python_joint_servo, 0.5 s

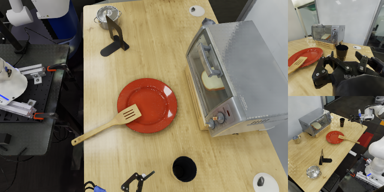R joints -73 60 31 -79 63 114 50, 640 -419 150, 81 56 -17, 56 -83 -1, 88. Camera 580 -418 747, 1 44 -90, 100 -2 0
arm.servo_j([-1.275, 1.047, 0.542, -1.382, 1.104, 1.985, 0.877])
arm.gripper.move(0.088)

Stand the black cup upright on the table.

arm.servo_j([-1.269, 1.054, 0.538, -1.373, 1.103, 1.981, 0.879])
